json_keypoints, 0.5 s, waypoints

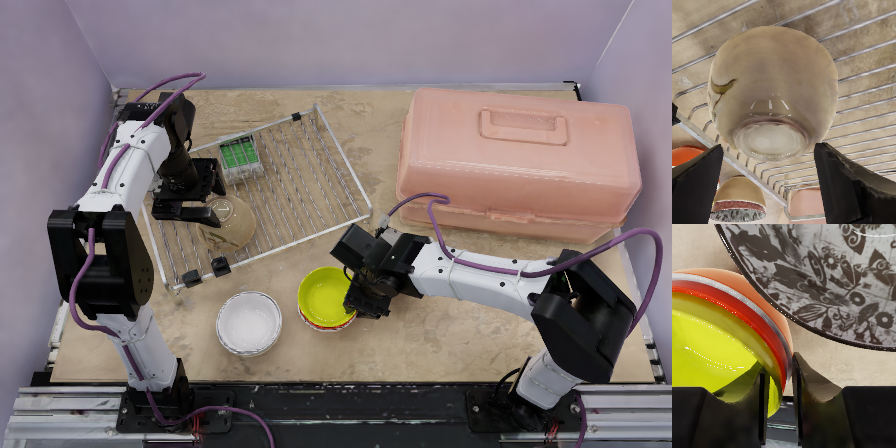R 173 -13 57, 24 20 -95, -31 -91 -27, 15. L 349 251 126, -2 -1 -100, 100 -1 -2, 70. Camera -148 5 966, 48 2 -88, 0 -100 -2
{"right": {"points": [144.4, -36.6, 171.4, 178.2, 3.4, 62.1, 167.4, -28.6, 52.6]}, "left": {"points": [350.9, 251.8, 246.4, 393.9, 250.8, 125.7, 304.3, 251.6, 127.0]}}

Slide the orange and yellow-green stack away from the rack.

{"right": {"points": [140.0, -39.0, 199.7, 171.1, -6.6, 88.0, 165.0, -24.9, 82.8]}, "left": {"points": [321.9, 256.4, 314.3, 393.5, 251.4, 208.1, 305.8, 251.8, 187.2]}}
